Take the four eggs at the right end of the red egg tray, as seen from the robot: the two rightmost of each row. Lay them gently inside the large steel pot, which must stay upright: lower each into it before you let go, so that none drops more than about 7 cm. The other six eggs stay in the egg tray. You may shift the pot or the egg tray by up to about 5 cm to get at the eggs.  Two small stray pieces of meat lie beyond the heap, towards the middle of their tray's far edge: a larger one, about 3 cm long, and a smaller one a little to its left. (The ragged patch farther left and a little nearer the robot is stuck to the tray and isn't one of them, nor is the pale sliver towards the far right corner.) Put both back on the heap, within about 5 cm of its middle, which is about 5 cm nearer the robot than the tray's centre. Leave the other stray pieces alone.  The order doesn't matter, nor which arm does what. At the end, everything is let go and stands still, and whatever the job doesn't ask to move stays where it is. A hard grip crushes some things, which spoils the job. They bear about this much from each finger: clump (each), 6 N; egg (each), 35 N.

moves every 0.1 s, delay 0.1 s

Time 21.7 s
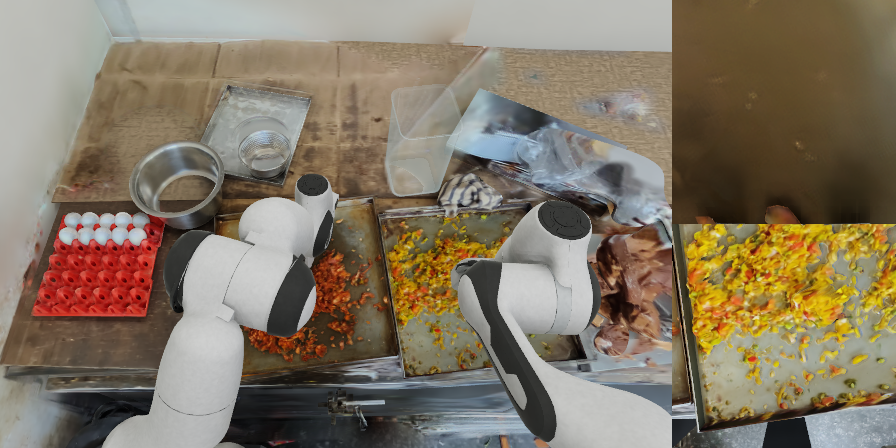C560 R575711330498600502600502495078e569628212 L487787393501600500535500594030e464655314

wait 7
L501501500500500500495
L501500500500500500495
L501500500500500500495
L499497498500500500495
L499497497499500500495
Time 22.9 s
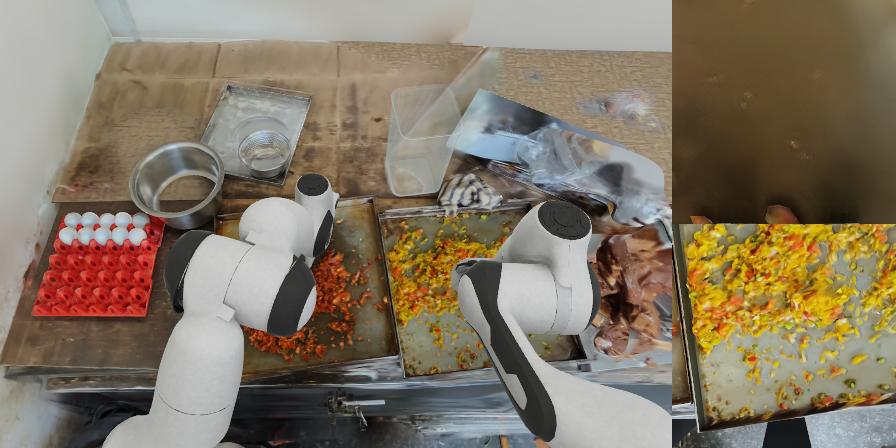C560 R575711330498600502600502495078e569628212 L487787394501600501535499594019e464655314

L499497497499500500495
L499497497499500500495
L499497497499500500495
L499489497499500500495
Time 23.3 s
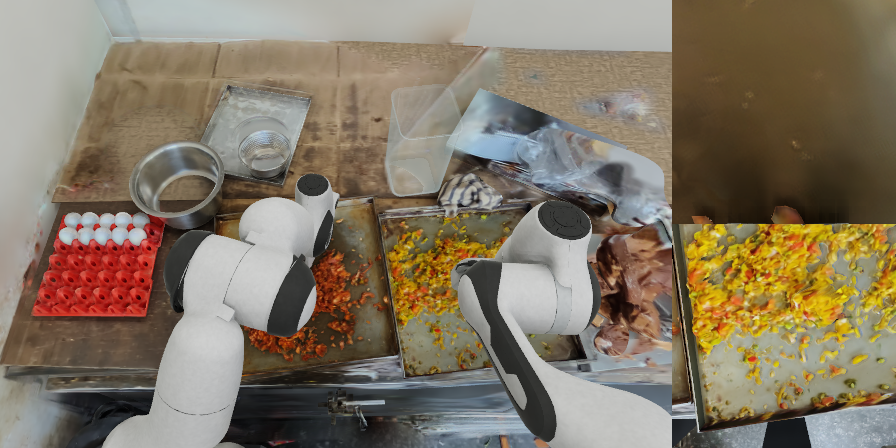C560 R575711330498600502600502495078e569628212 L487787394501600501535499594015e464655314

L499481497499500500509
L498467490
L497453483
L494448465
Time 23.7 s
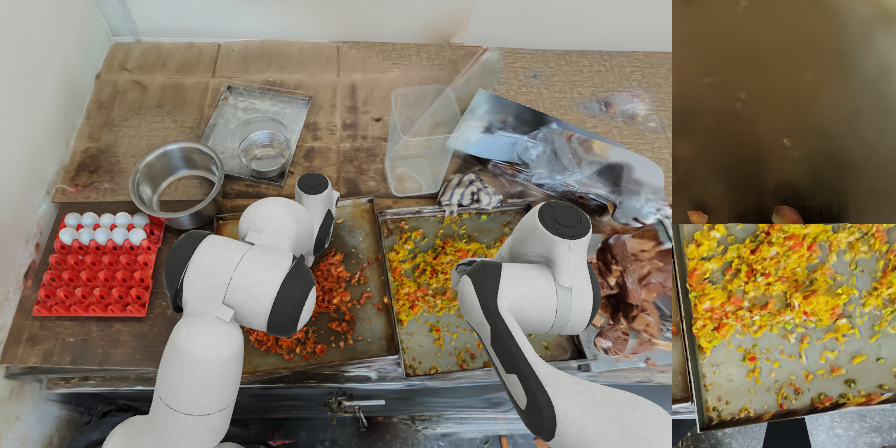C560 R575711330498600502600502495078e569628212 L487785395501600502535498594015e464654313

L490448447
L489459449497500502500
L490470458497500502500
L490479470497499502500
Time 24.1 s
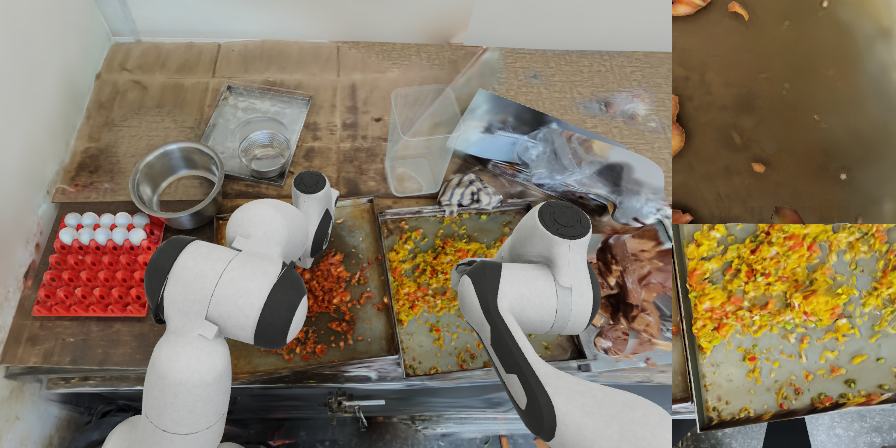C560 R575711330498600502600502495078e569628212 L487774387503600502536497593015e461646307

L491485478498499503500
L492488483498499503500
L493489484498499503500
L495488487
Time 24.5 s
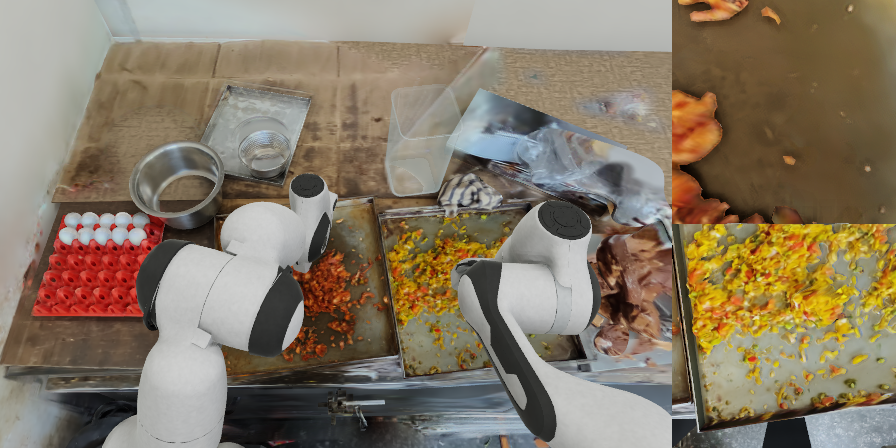C560 R575711330498600502600502495078e569628212 L486773384502600501536498593015e460643304

L496490490
L497492494
L498496498
hold
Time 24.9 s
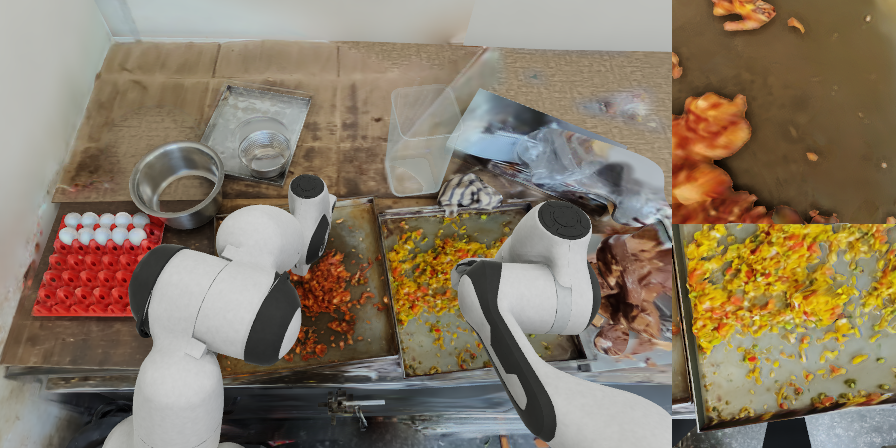C560 R575711330498600502600502495078e569628212 L485770382501600500535500594015e460640301

L500503502
L501504502
L501504502
L501504502
L501504502
L501504502
L501503503
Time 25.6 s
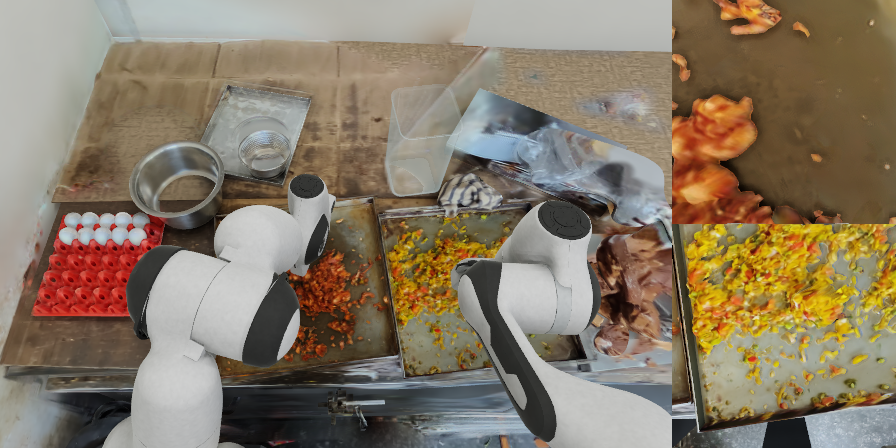C560 R575711330498600502600502495078e569628212 L484770381500600500535500594015e460640301

L502502503
L502501504
L502500504
L502500503
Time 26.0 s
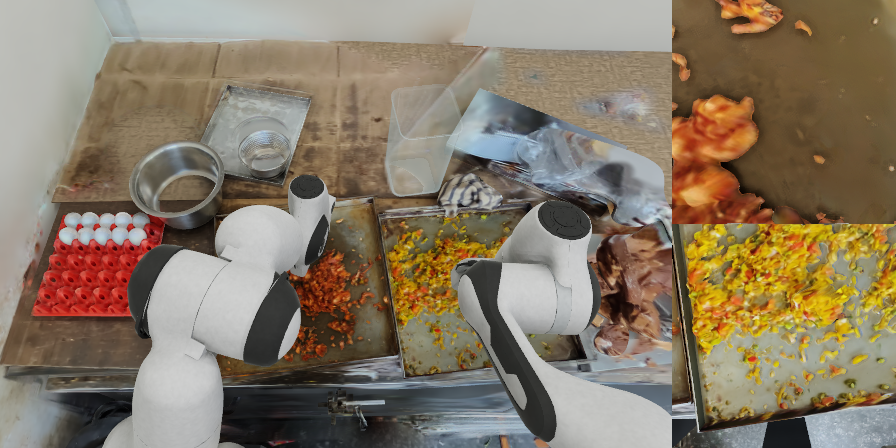C560 R575711330498600502600502495078e569628212 L485771381500600499535500594015e460640301

L501500502
hold
hold
hold
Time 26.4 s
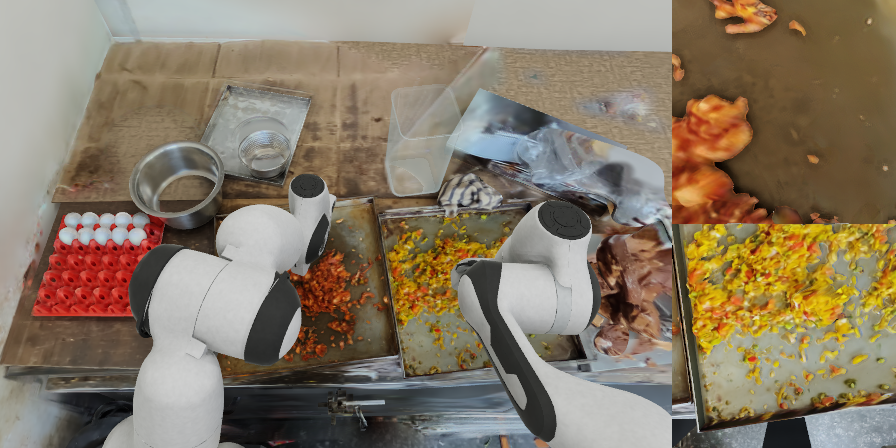C560 R575711330498600502600502495078e569628212 L485771382500600500535500594015e460640301

hold
L498500484500511499500
L496499468500521499500
L493499455500534499500
L489495447501542499500
L486491444501546498500
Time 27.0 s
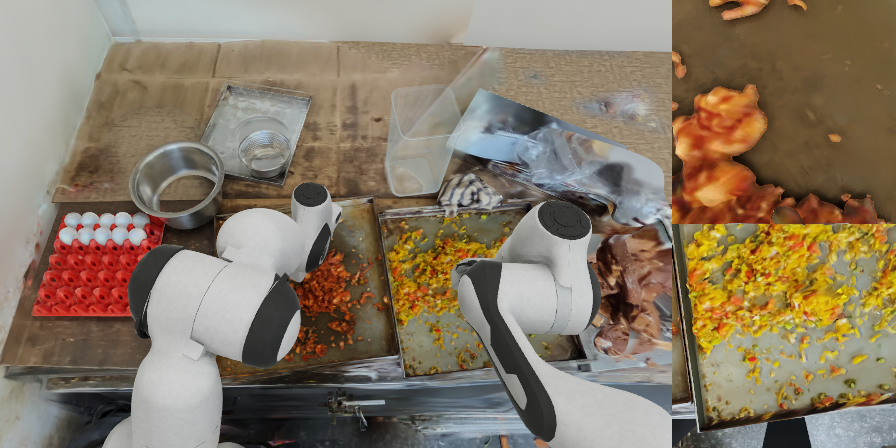C560 R575711330498600502600502495078e569628212 L485773374499600498558502582015e459639299

L485489444502548498500
L484497443502547498500
L484506442502547498500
L486517454501534498500
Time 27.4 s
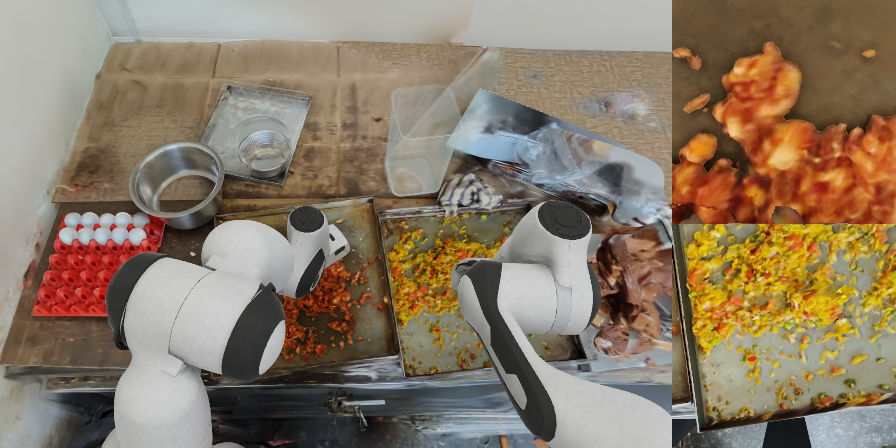C560 R575711330498600502600502495078e569628212 L483774361499600498585501552015e456635296

L488523467501521498500
L491517482501511499500
L493510491502506499500
L494505496502504499500
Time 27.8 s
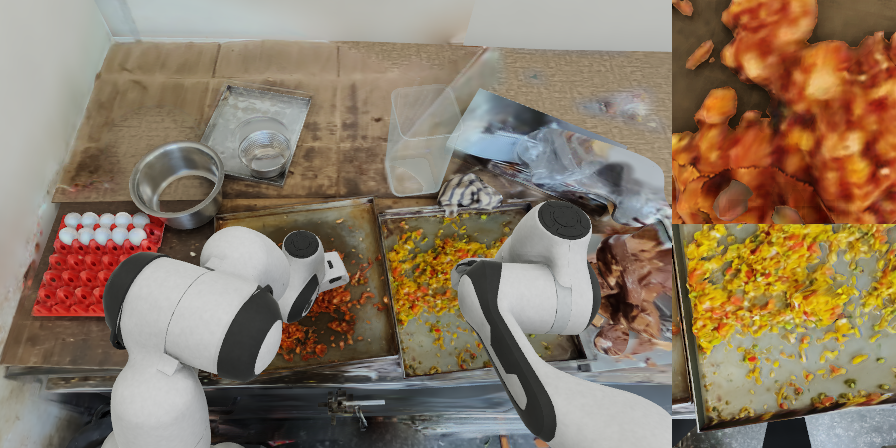C560 R575711330498600502600502495078e569628212 L481780352500600498594501533015e455635296

L495501497501503499500
L495500497501503499500
L494499497
L495499497
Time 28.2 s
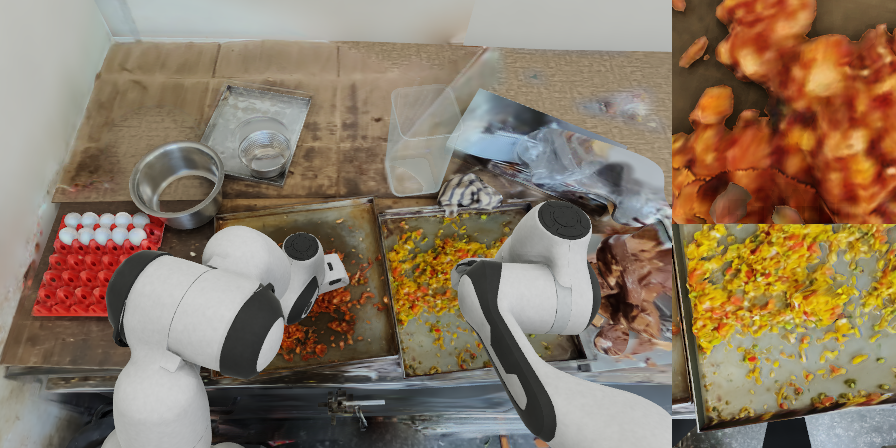C560 R575711330498600502600502495078e569628212 L480781352500600499595500531015e455636297

L496499497
L498498498
L499498499
L500497499
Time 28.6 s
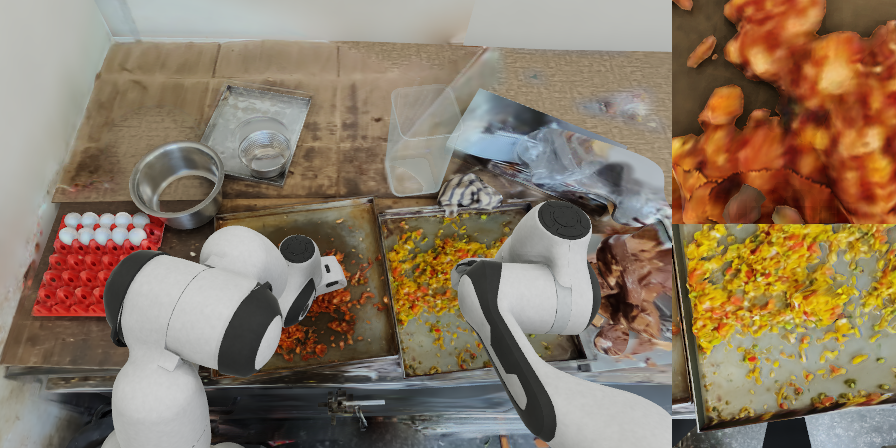C560 R575711330498600502600502495078e569628212 L479781351501600499595500530015e455636297

L500497500
L500497500
L500498500
hold
hold
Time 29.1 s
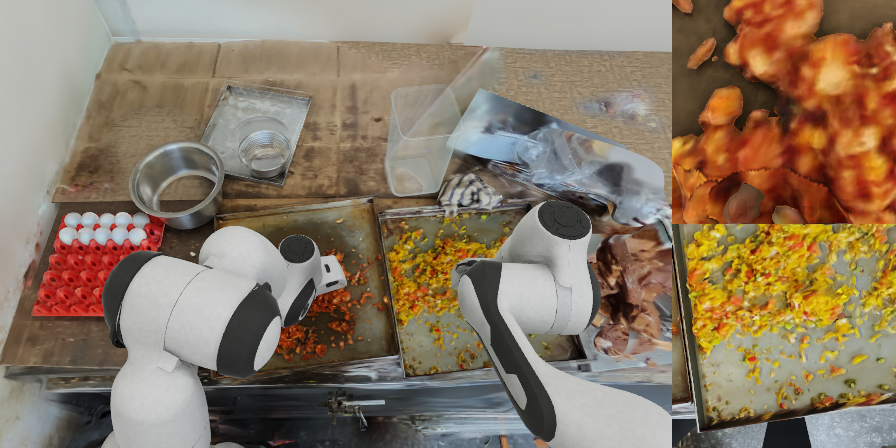C560 R575711330498600502600502495078e569628212 L479780351501600500595499530015e454636297

hold
hold
L500500500500499500540
L500499500500499500540
L494482502500500500527
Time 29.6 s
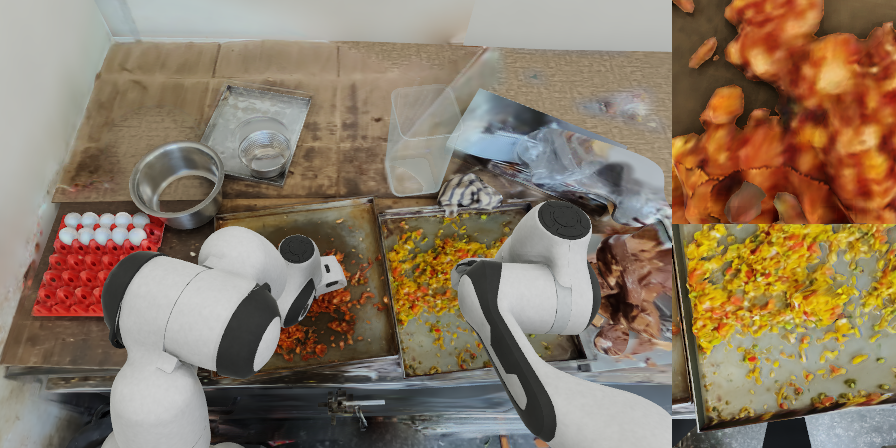C560 R575711330498600502600502495078e569628212 L479780351501600500595499530038e454635296

L488465504500500500505
L474443508499505500500
L462427510499509500500
L446427514499514500500
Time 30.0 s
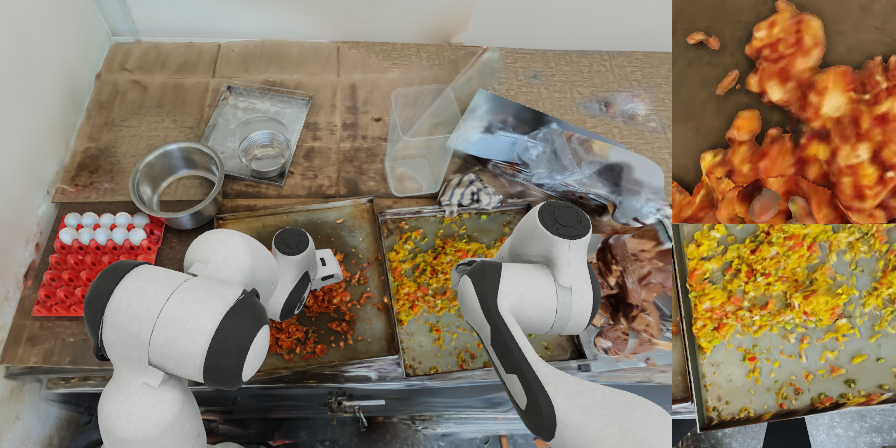C560 R575711330498600502600502495078e569628212 L474770355501600500596499526054e449630289

L434433516499516500500
L424455518499519500500
L418474520498521500500
L416491523498523499500
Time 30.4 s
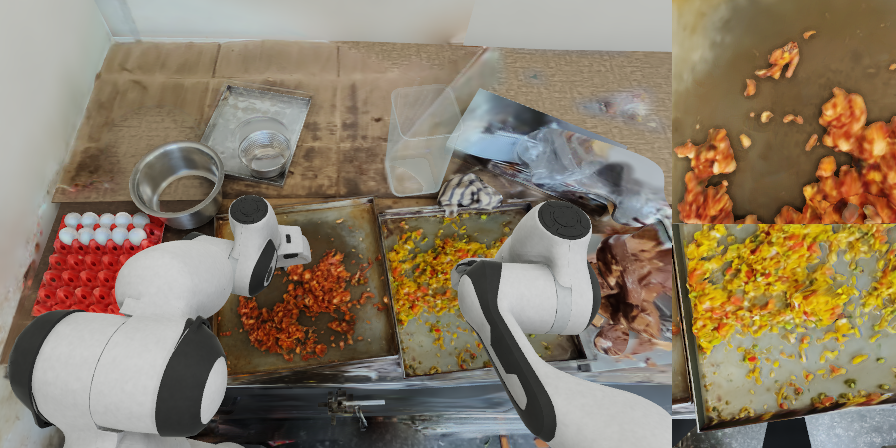C560 R575711330498600502600502495078e569628212 L455753361500600502599500511054e441624278

L416500528497525499500
L417504533497526499500
L417507537497527500500
L417510540497527500500
